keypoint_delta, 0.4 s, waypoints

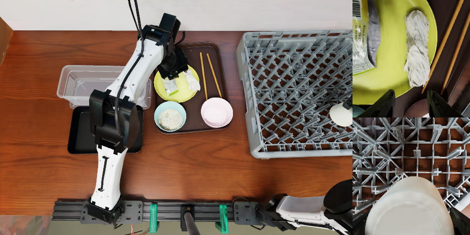R 540 592 234, 24 91 35, 74 6 -67, 64. L 16 679 415, 37 92 15, 84 -40 38, 29. Camera 792, 0 94 33, 100 0 0

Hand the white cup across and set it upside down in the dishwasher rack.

R506500502512502490492499505 L500500500504498502496502498
